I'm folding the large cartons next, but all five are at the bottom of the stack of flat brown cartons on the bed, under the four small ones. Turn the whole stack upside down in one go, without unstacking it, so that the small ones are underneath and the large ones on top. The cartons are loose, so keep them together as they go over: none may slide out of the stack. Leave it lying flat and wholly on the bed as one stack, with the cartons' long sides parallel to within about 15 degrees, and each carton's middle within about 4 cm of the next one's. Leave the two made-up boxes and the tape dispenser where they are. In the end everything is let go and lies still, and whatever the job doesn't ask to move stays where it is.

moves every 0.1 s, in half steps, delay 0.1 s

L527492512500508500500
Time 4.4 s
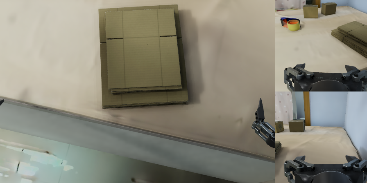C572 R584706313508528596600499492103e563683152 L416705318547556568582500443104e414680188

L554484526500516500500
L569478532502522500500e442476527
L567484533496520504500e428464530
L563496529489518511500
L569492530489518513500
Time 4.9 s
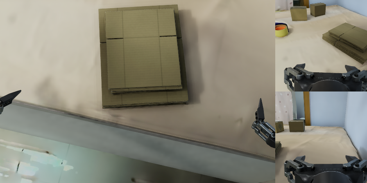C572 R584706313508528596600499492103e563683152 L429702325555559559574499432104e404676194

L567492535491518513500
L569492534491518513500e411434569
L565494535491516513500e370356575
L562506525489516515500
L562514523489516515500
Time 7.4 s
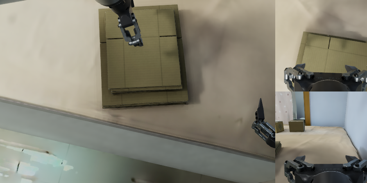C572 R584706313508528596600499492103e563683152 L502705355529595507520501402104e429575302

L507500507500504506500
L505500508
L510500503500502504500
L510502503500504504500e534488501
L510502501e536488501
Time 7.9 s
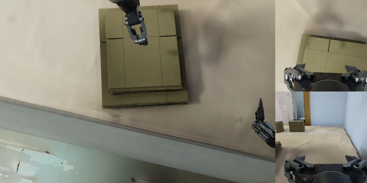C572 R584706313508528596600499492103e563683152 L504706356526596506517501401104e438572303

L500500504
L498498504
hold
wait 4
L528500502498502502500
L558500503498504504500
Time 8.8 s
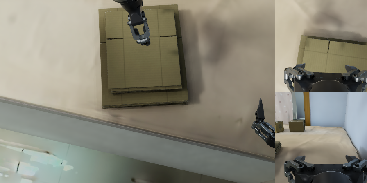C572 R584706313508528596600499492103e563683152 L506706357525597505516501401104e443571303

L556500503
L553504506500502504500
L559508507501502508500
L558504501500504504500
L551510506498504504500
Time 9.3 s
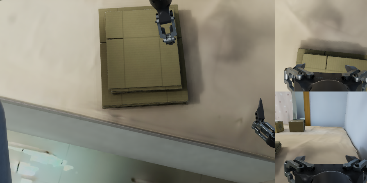C572 R584706313508528596600499492103e563683152 L520706357521598504513502401104e456573306

L557518507499504508500
L554514504500506506500
L546524504501506508500
L543540509499506512500
L540536501499506508500e541548513
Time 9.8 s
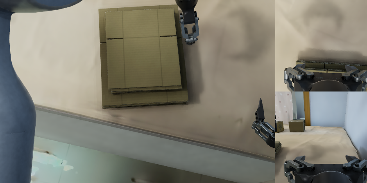C572 R584706313508528596600499492103e563683152 L534712358512599502507501400104e470580308

L523544508e515550517
L515558509500500502500
L512554497
L504554498
L497562506
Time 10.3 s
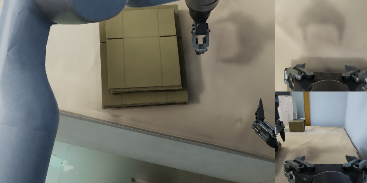C572 R584706313508528596600499492103e563683152 L538723358510599502506501400104e476591311

L496556498
L494540498
L494534504e487534511
L488534501e483532511
L486528497
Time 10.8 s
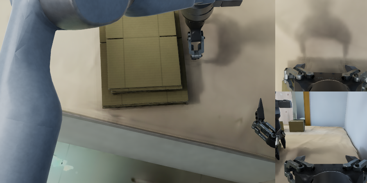C572 R584706313508528596600499492103e563683152 L536735358510599502506501400104e475599313

L480512500
L470508496
L448508500500494502500
L438508503498490502500
L430508508498484504500
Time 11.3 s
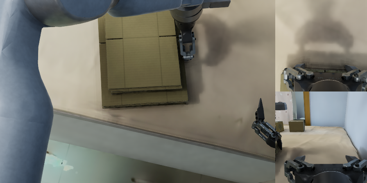C572 R584706313508528596600499492103e563683152 L529736360512599502509501400105e469600315

L427508510498480504500
L427508510500480504500
L424508508500480504500
L424508502498480504500
L422508500498478504500
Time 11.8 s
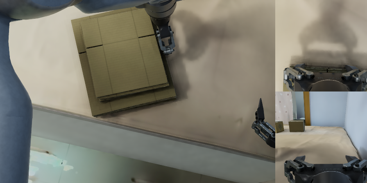C572 R584706313508528596600499492103e563683152 L515736363510599504525502403105e459598315

L424508498498478504500
L425508494498480504500e479478494
L425508490496480502500e485474493
L423506490498480504500
L429506490498480504500
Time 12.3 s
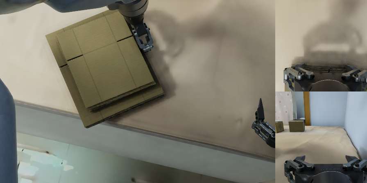C572 R584706313508528596600499492103e563683152 L497736364508600505545501411105e451593314

L439508487498484504500
L451508486498488502500e503480494
L467508487498492502500e524478496
L467506487498494504500
L469506486498494504500
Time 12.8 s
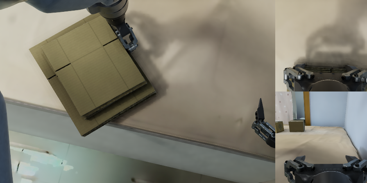C572 R584706313508528596600499492103e563683152 L488736363507600506554501416105e449589313

L469508486496492502500
L475508488498494502500e512492499
L477506490e518488499
L477506488498498504500
L477508490496496502500
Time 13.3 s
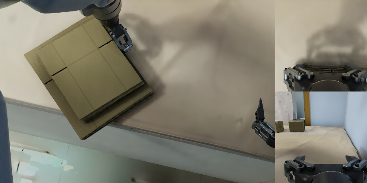C572 R584706313508528596600499492103e563683152 L484736362507600506558501418105e450587312

L479508490498496502500
L479506490498494502500e506496500
L483506489e514496499
L487506491
L489506493
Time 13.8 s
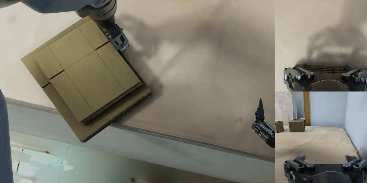C572 R584706313508528596600499492103e563683152 L482736362506600506560501420105e451586312

L491508493
L491508493
L491506493
L491506493
L491506493
L491506493
L491506493
L493506493
L491506493
L491506493
L491506493
L477506488498494502500
L460506483498486504500
L442506479496478504500
L436506473496476502500
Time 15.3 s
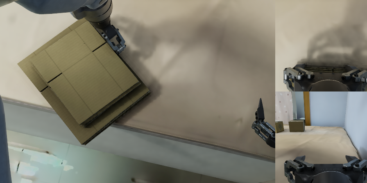C572 R584706313508528596600499492103e563683152 L477736360505600506567501426105e448585311

L431506470498474502500
L433506465498472502500e479484490
L500500500500500500500
L500500500500500500500
L531502510500506498500
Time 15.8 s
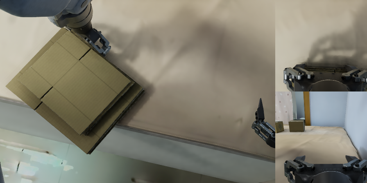C572 R584706313508528596600499492103e563683152 L468736357504600506577501436105e444583309

L519500508
L512500505
L506500503
L506500503
L500502494500498500500
L493502485500494500500
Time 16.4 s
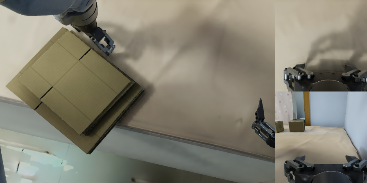C572 R584706313508528596600499492103e563683152 L470736358504600506576501435105e445583310

L480502476500490500500
L467502471496488500500
L458502471496484502500e493486493
L456502472498480502500e493484493
L453502468500480502500
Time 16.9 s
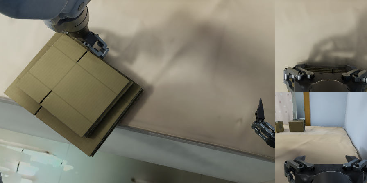C572 R584706313508528596600499492103e563683152 L465736354504600506583501444105e442581308

L455502464498478500500
L459502465498482500500
L468502473498486500500
L490490497498492500500
L506478522496496502500
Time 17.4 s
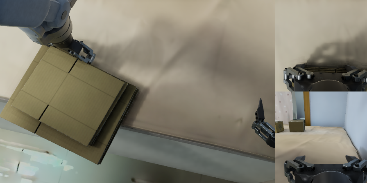C572 R584706313508528596600499492103e563683152 L456736348502600506590501457105e437578306

L517444541512500495500
L522416550529500488500
L509398517529494486500
L503394492525490484500
L501434490515492489500
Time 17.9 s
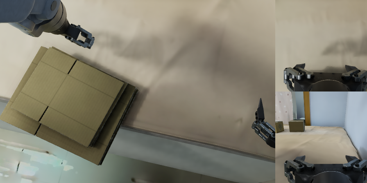C572 R584706313508528596600499492103e563683152 L458715354510597524592500461104e430568297

L503480492e476490480
L504498498
L504496504
L502496504
L502498504
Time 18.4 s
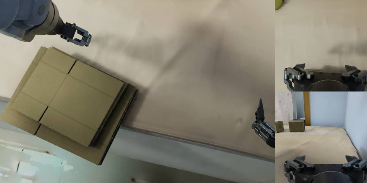C572 R584706313508528596600499492103e563683152 L458713353511596526593499462104e422563289

L502498502
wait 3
L485476493507488493500
L469454485515476485500
L461452463516472481500
L466458447516472479500e398494404
L473466434514474477500e399504398
L478470430514476477500
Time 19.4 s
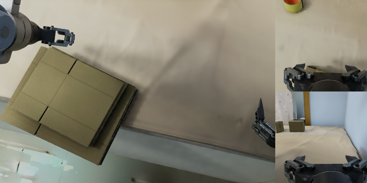C572 R584706313508528596600499492103e563683152 L449703348517589542598490482104e408560275

L488480449509486485500
L492486447509486483500
L483484441512482479500
L487494439507484483500
L491494441507486483500
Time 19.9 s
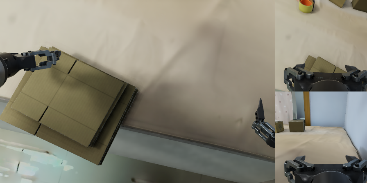C572 R584706313508528596600499492103e563683152 L444697333524580556596474497104e395560255

L489492435510484479500
L489500439507484481500e485502459
L493502438506484479500e483510469
L493502434512484475500
L493508440507486481500
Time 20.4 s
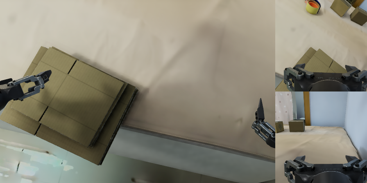C572 R584706313508528596600499492103e563683152 L442696320529570566591458505104e391560247

L493514440504486480500
L495512436510484475500
L491516445505488482500e462544479
L496520446506488479500e456558474
L494520446512484471500
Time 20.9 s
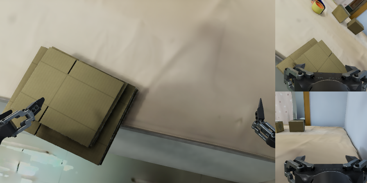C572 R584706313508528596600499492103e563683152 L441698306533558574580441511104e384569244

L492524454505488482500
L491528461505490482500
L500528454512488471500e453596420
L498544448511486467500e453618418
L500544454513486465500e465624439
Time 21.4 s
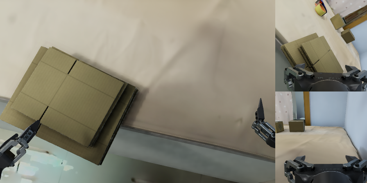C572 R584706313508528596600499492103e563683152 L441704294536544582563423513104e374589236

L507550459513488461500e474634478
L509554465513490459500e484638495
L512554475515492459500e495632442
L512556479515494457500e512630373
L515558489516494453500e534636331
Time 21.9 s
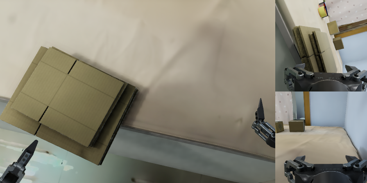C572 R584706313508528596600499492103e563683152 L443713286540525588537407510104e370615223

L518556499514492453500e557636333
L509546515513494463500
L506538520512496469500
L513528541507498483500e550574446
L518518553
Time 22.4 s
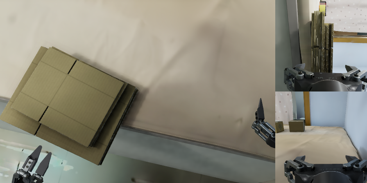C572 R584706313508528596600499492103e563683152 L448724288541501591502400501104e381643193

L517502557
L520498545e532530469
L519498535e542530454
L508498529
L506498526
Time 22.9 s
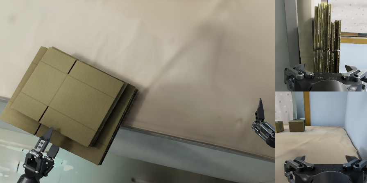C572 R584706313508528596600499492103e563683152 L453725300541500591501400500104e390653185

L508498519e534520469
L509498515e543522458
L501498514
L503498512
L505498510e530514475
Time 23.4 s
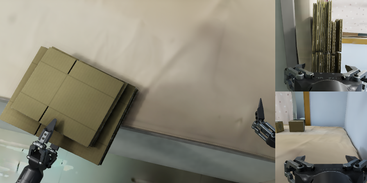C572 R584706313508528596600499492103e563683152 L454725303541500591501400500104e395657181

L505498510e538516469
L501498510
L501498508
Le517506487
Le517504487
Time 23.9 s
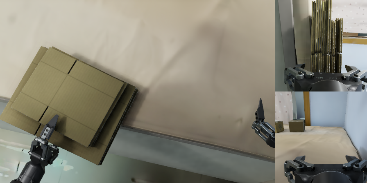C572 R584706313508528596600499492103e563683152 L455725305541500591501400500104e400659178

hold
hold
hold
hold
L496500496498500500479
L492498495496500500479
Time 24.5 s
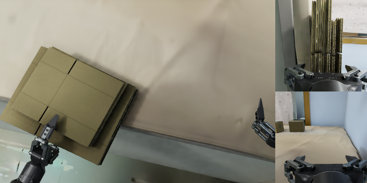C572 R584706313508528596600499492103e563683152 L455725305541500591501400500102e402660177

L494498497498500500460
L498498498500502500460e509500491
L500500500500500500460e509502491
L498500500500498500460
L498500500500500500460
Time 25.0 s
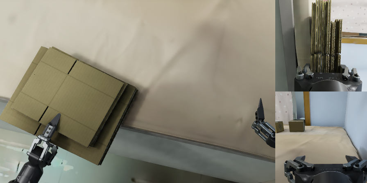C572 R584706313508528596600499492103e563683152 L454725305541501591501400501066e402659176

L498500500500500500460
L498484500
L498470500
L505438508
L511410517e500466476
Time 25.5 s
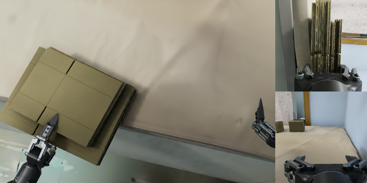C572 R584706313508528596600499492103e563683152 L453721305540504591502400503066e401656174

L511430515e507480481
L507464507
L504492502
L504492502
L504492502
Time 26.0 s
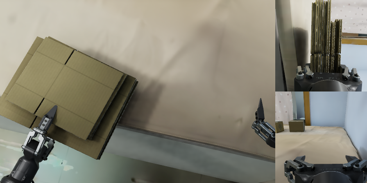C572 R584706313508528596600499492103e563683152 L455713306541503591502400502066e401653172

L504490502
L502492502
L502494500
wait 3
L510460523505500516490
L520424547509502531490
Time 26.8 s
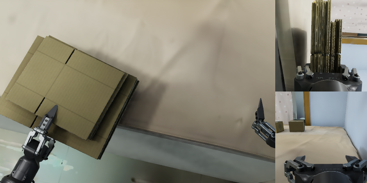C572 R584706313508528596600499492103e563683152 L455712307541503591504400501066e401653172

L534402567513504535490
L540410573513502535490
L538432569510502529490
L535446565510502521490
L531460562508502521490
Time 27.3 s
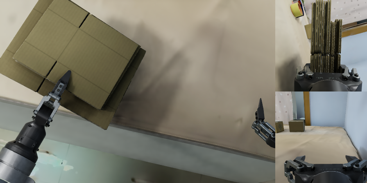C572 R584706313508528596600499492103e563683152 L462694323541507591532406493066e396653178

L519474537505500514490
L507486511512502527490
L500502500520504547490
L500502500529506566490
L500504500534506577490
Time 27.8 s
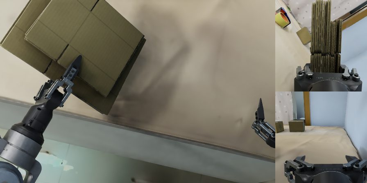C572 R584706313508528596600499492103e563683152 L465690330541507591559422480066e392656185

L498504500539506583490
L496502500541506587490
L494504500541506589490
L494504500541506589490
L496504500541506589490
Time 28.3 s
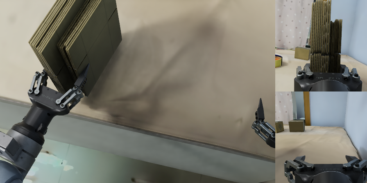C572 R584706313508528596600499492103e563683152 L466689330542506591591500458066e387652190

L494502502541504589490
L494500502541504585490
L496498502539506579490
L496498500534506567490
L496496500529504556490
